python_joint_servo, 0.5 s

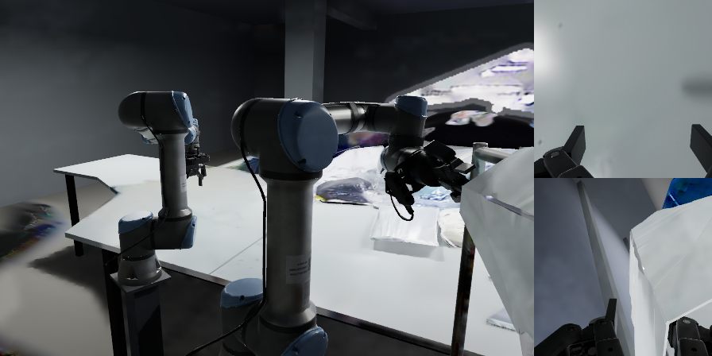R joints -92 -91 -90 -188 33 -50, 229 -673 508, -56 -82 8, 42 -37 -83, 40. L joints -38 -91 -108 -71 90 135, 397 606 191, 0 0 -100, -99 -10 0, 88. Camera -476 -927 674, 64 73 -24, 75 -66 0
right.servo_j([-1.598, -1.580, -1.567, -3.280, 0.581, -0.879])
right.gripper.move(0.040)
left.servo_j([-0.658, -1.586, -1.892, -1.234, 1.568, 2.362])
left.gripper.move(0.088)

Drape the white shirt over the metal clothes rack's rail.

right.servo_j([-1.432, -1.580, -1.581, -3.238, 0.745, -0.914])
